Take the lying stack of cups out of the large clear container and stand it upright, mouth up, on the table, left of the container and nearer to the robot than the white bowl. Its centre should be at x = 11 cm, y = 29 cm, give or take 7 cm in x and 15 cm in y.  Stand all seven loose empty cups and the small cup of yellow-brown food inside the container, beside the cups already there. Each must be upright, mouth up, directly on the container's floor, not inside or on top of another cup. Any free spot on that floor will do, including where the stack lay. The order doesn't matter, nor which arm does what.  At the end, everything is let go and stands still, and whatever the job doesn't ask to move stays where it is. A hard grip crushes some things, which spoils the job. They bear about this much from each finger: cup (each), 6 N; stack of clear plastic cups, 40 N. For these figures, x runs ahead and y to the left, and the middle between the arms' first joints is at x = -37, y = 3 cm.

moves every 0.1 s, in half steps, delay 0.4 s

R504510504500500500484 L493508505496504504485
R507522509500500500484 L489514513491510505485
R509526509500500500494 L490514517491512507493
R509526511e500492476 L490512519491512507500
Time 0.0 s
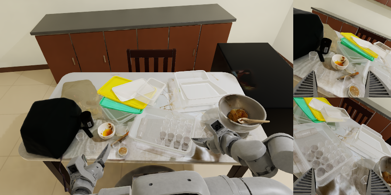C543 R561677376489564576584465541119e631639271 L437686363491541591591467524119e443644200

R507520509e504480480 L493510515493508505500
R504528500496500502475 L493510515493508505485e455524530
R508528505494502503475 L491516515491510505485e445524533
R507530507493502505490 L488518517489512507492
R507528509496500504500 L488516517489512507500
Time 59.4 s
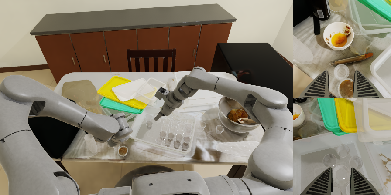C543 R511712428464589527559499580042e596627353 L453712392475589537585502553060e418576340

R499532492e500502498
R496520500
R496522500
R498522496
R499520492
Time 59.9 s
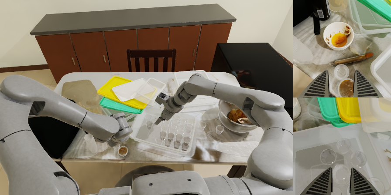C543 R512721427464589527559500580042e596630352 L453712392475589537585502553060e418576340

R499512494498500500507
R499510494498500500507
R501496494498500500505
R501482492
R499478494
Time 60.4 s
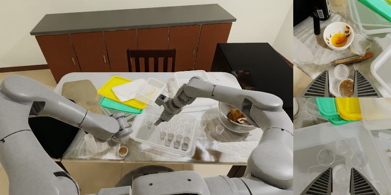C543 R511724428464589528560499580043e596630352 L453712392475589537585502553060e418576340

R498472500
R500468500
R500464500
R498464500
R498466500
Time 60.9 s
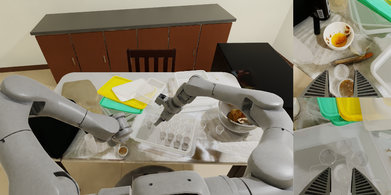C543 R511722428464590527560500580048e596629353 L453712392475589537585502553060e418576340

R498466500
R498470500
R498480500502500500513
R500490498500500500513e506482501
R500496496500500500508e504484500
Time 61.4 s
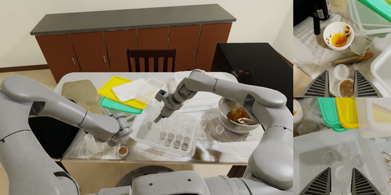C543 R511714428464590527560500580048e596626353 L453712392475589537585502553060e418576340

R498490504
R498494500
hold
hold
hold
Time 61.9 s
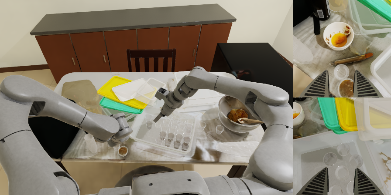C543 R512712428465589527560499580061e597623354 L453712392475589537585502553060e418576340

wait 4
R518502504e509498495
R571504511498506498500e532496481
R641508517499514494500e562492462
R696512508497522492500e584490440
R726514493495526491500e592488422
R729512475493526491500e587488412
R709508461493524493500e574490413
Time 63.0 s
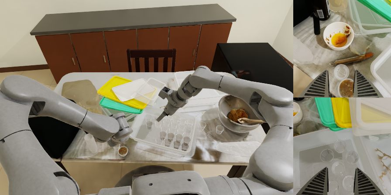C543 R520711428465590528562500579061e602623350 L453712392475589537585502553060e418576340

R667506457492520495500e555492423
R605506468494514495500e533496449
R545504486498506498500e514498477
R513504495
R504502498
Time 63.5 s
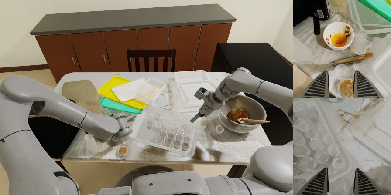C543 R570713424476593528576499566061e621620333 L453712392475589537585502553060e418576340

R502502500
R504504500
R504504500
hold
hold
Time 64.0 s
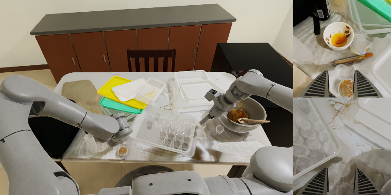C543 R579713421478593528578500562061e624619327 L453712392475589537585502553060e418576340

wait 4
R498512502
R498524502
R498528500
R500530498 L500512502
R498528500 L498524504
R498530500 L495530506
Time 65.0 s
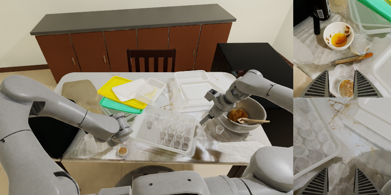C543 R579714421478593528578499562061e624620328 L453712392475589537585502553060e418576340

R498524498 L497522506
R500524498 L497520506
R500526500 L495524508
R498528500 L493528509
R498524498 L495522508
